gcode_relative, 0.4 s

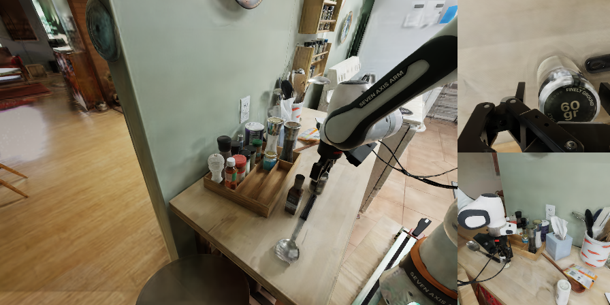R 338 -94 57, 0 -1 -100, -11 99 -1, 80. Camera 105 481 533, 67 -48 -57, -58 -81 0

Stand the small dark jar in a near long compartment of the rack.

G91 G1 X-0.2 Y-0.2 Z-0.4 A0.0 B0.0 C0.1 S80.4
